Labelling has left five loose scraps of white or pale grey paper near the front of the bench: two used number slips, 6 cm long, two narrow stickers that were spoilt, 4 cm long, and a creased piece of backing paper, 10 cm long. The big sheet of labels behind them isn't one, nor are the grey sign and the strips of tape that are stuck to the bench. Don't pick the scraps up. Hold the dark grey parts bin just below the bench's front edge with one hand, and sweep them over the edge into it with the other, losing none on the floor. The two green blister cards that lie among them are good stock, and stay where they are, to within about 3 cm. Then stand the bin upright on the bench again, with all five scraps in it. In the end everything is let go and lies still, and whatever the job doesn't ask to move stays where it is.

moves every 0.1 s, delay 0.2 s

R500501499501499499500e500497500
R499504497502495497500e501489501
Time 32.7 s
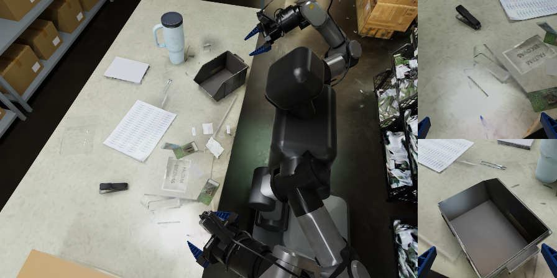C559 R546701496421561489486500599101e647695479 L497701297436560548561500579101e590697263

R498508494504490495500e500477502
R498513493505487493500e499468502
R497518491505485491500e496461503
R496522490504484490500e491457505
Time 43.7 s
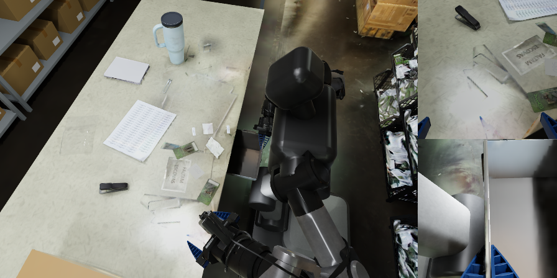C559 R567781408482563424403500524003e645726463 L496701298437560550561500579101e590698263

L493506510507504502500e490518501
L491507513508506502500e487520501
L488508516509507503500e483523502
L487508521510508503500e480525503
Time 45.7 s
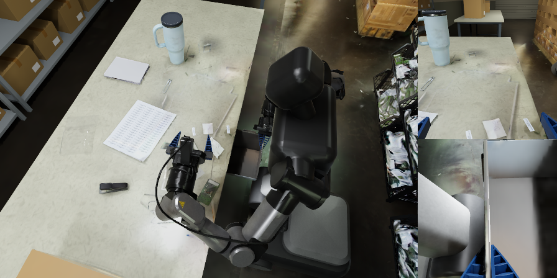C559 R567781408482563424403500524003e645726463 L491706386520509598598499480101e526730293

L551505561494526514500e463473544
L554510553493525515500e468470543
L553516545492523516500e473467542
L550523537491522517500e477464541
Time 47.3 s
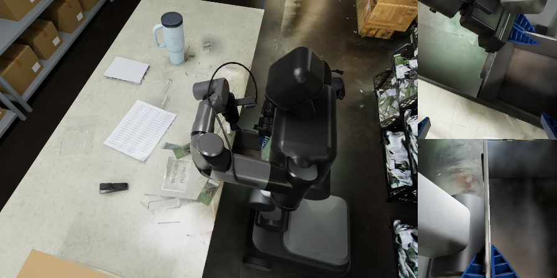C559 R567781408482563424403500524003e645726463 L535745425542589516514511402101e503679349

L478510492494504513500e509481511
L480507493495503511500e509484509
L483504494496502509500e507487507
L487502496497502507500e505491505
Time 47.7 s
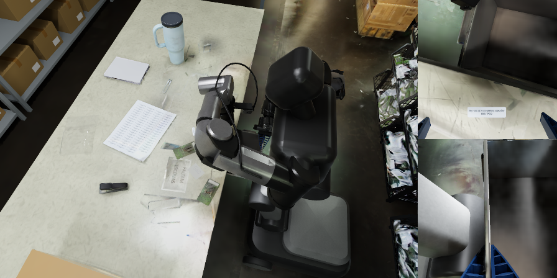C559 R567781408482563424403500524003e645726463 L526750421525597505506503400101e507671354

L492501498498501504500e503495503
L496501499e501498501
hold
hold
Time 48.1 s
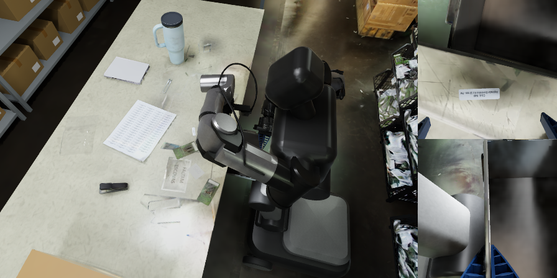C559 R567781408482563424403500524003e645726463 L522751419517598501504500400101e509667356

hold
hold
L500501500500501500460
L500503501500501500460
L499504502500500500460
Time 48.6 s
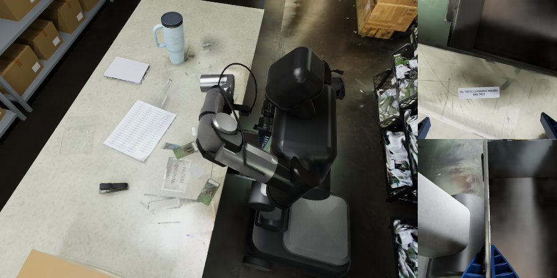C559 R567781408482563424403500524003e645726463 L521751419517599501504500400094e509667357

Re501500499 L499503501500500500460e498505500
L499503501501500500460
L500503502501500499475
Re501499500 L500502502500500500491e499505501
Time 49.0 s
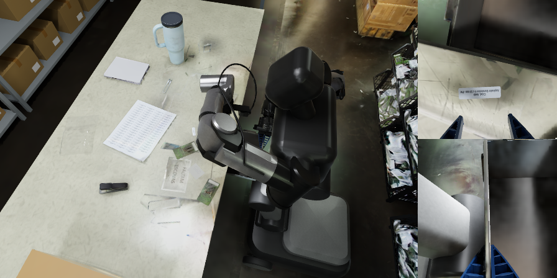C559 R567781408481563424403500524003e645726463 L521752420517599500503500400033e509668357

L500503502
Re501499500 L501502501e498505500
L499503501
Re501499500 L500502501e498505500
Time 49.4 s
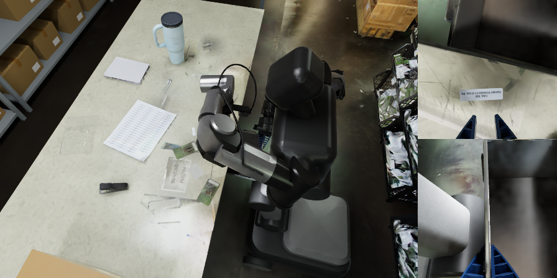C559 R567781408481563424403500524003e645726463 L521753420517599500503500400016e508670357

L500503502
L500503502
Re501499500 L500502501e499504500
L499503501
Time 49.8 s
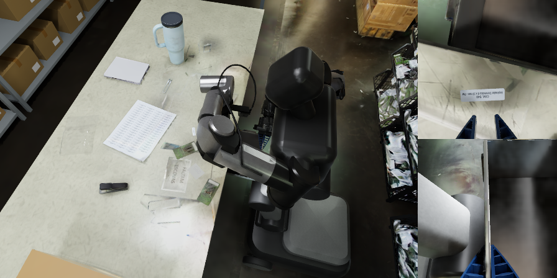C559 R567781408482563424403500524003e645726463 L521754420517599500503500400016e508672358

L500502502
L500502501
L500502500
L500503500
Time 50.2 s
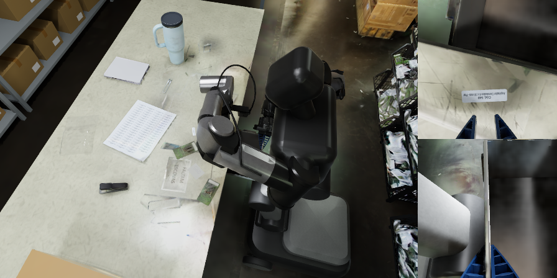C559 R567781408482563424403500524003e645726463 L521754421517599500503500400016e508673358

L500504500
L500504500
L500504500
L500504501
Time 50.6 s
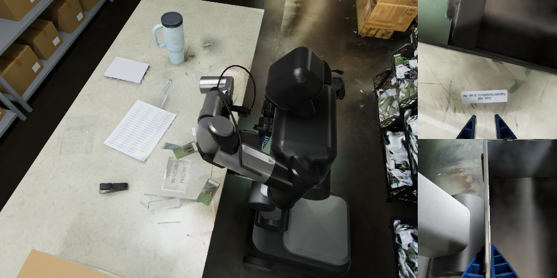C559 R567781408482563424403500524003e645726463 L521755421517599500503500400016e508673358

L500504501
L500504500
L499504500
L500504500
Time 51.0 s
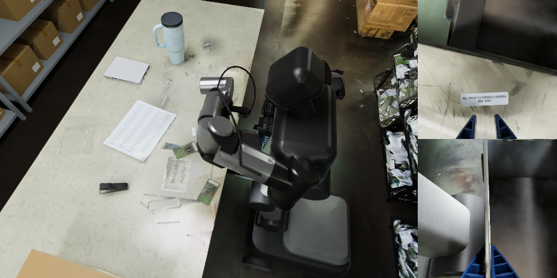C559 R567781408482563424403500524003e645726463 L521756421517599500503500400016e508674358

L500503501
L500504501
L500504500
L499504500
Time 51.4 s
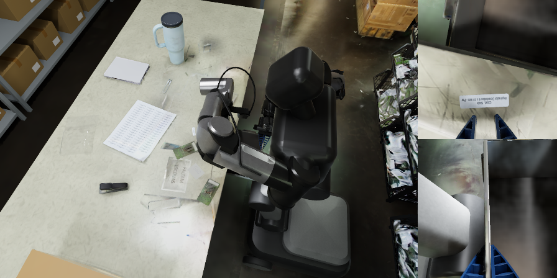C559 R567781408482563424403500524003e645726463 L521757421517599500503500400016e508674358

L499504500
L500500500
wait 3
L502500500
L505500500
Re501500499 L504500500e499501499
L508500500501506500500
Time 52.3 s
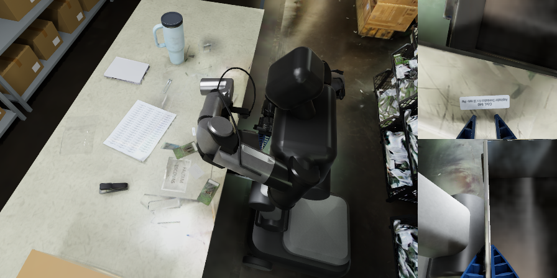C559 R567781408482563424403500524003e645726463 L521758421517599500504500400016e508674358

Re501499499 L506500500500506500500e499505501
L509500500500508499500
Re501499500 L507500501500505499500e499507502
L507500501500505500500
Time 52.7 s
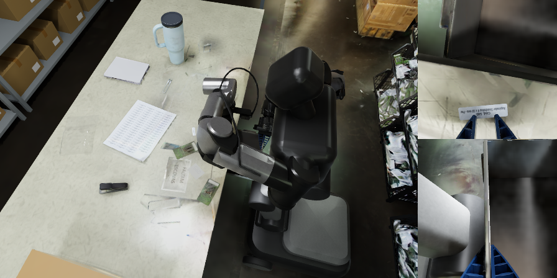C559 R567781408482563424403500524003e645726463 L524757421517599499497500400016e507675359

Re501499500 L504500501e499506501
L504500500500508500500
Re501499500 L503501500500506500500e499507501
L504500500500508500500
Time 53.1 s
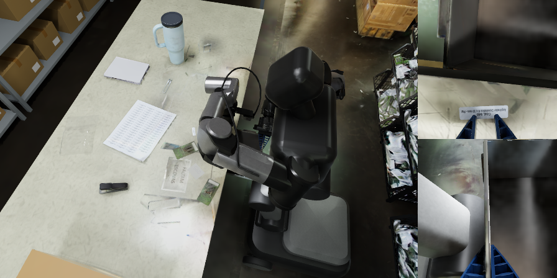C559 R567781408482563424403500524003e645726463 L526757421517599498489500401016e507678359

Re501499499 L503500500501506499500e499507500
L505500499501509499500
L506500498500513500500
L510500497500511500500
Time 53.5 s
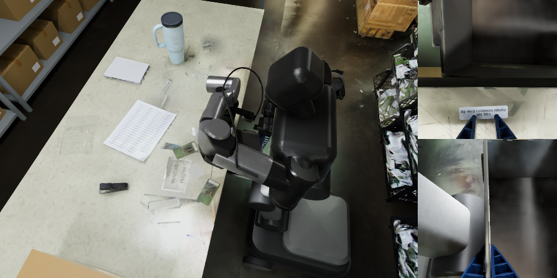C559 R567781408482563424403500524003e645726463 L527757421517598497479500402016e507680360

L513500496500506500500
L514500494500505500500
L513500494500505500500
L513500494500505500500
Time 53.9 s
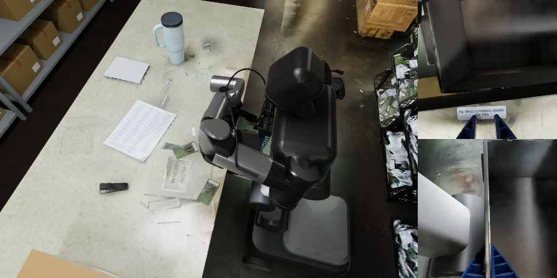C559 R567781408482563424403500524003e645726463 L531757419516598494467500406016e508680361

L514500494500505500500
L513500495500504500500
L504494499
L496488502
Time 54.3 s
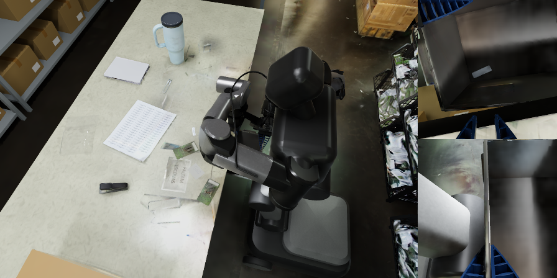C559 R567781408482563424403500524003e645726463 L536758416516598493461500408016e508679360

L481478504
L469472505
L478481505
L494493502
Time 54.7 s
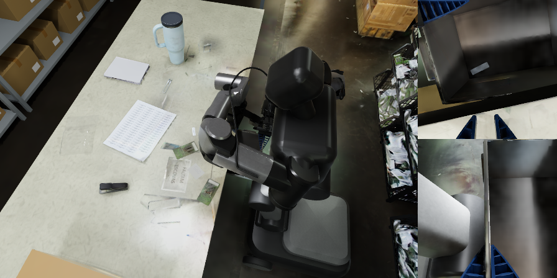C559 R567781408482563424403500524003e645726463 L532752417516598492459499409016e508677360

hold
hold
hold
hold
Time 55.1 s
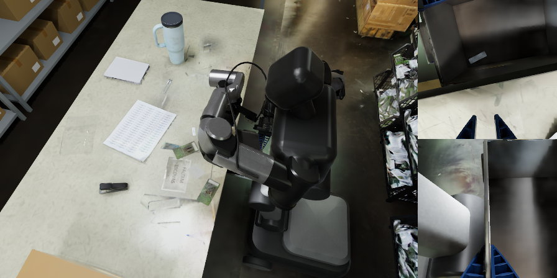C559 R567781408482563424403500524003e645726463 L529749417516598493460500409016e508676359

L497500501500496500500e500499499
L489503503499485500500e499498498
L476506506499472500500e499496497
L465508508499461500500e499495495
L456507509499455500500e499494494
L451505508500454501500e499494495
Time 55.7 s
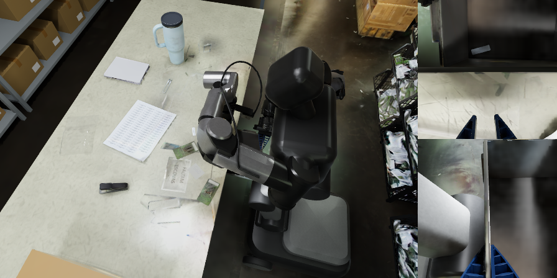C559 R567781408482563424403500524003e645726463 L523750419518598497488499401016e507675358

L450503506501458502500e499494494
L457501503501466502500e499495496
L471500501501479501500e500497498
L487499501501492500500e500499500
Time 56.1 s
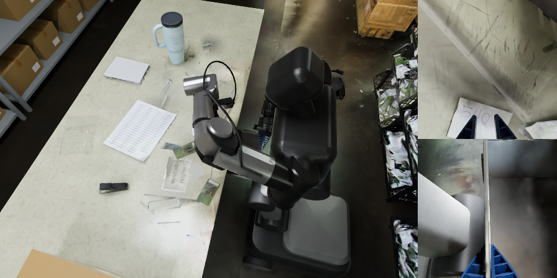C559 R567781408482563424403500524003e645726463 L504752422516598508548499412016e507672356

L496500501
hold
hold
hold
